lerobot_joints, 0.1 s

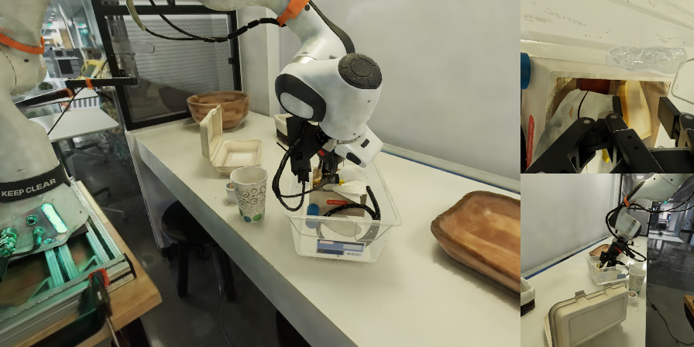R joints -37 38 -3 -103 52 130 -36, 568 -317 72, 39 43 -81, 55 60 58, 41. Camera 28 -699 410, 57 68 -46, 75 -66 -5
{"j1.pos": -36.6, "j2.pos": 38.1, "j3.pos": -2.9, "j4.pos": -103.0, "j5.pos": 51.5, "j6.pos": 130.2, "j7.pos": -35.6, "grip.pos": 46}

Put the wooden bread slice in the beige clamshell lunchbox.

{"j1.pos": -36.3, "j2.pos": 38.2, "j3.pos": -3.3, "j4.pos": -103.0, "j5.pos": 51.5, "j6.pos": 130.2, "j7.pos": -35.6, "grip.pos": 46}
